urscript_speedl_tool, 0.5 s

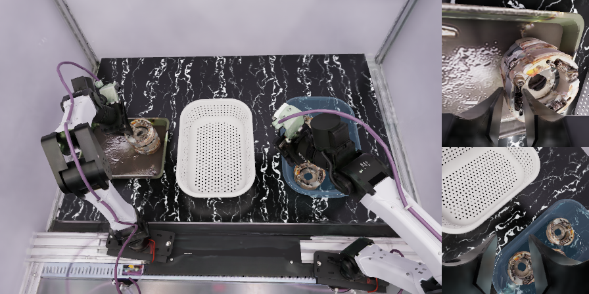R 129 709 398, -55 50 67, 66 -24 72, 41. L -352 878 544, 24 89 39, 96 -28 4, 26. Camera 973, -4 88 48, 100 4 0

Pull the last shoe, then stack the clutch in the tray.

speedl(in_tool([0.002, 0.003, -0.001, -0.01, 0.00, 0.00]), a=5) # right
rq_move(135) # right
speedl(in_tool([0.002, 0.000, -0.001, 0.00, 0.00, 0.00]), a=5) # left
rq_move(255) # left
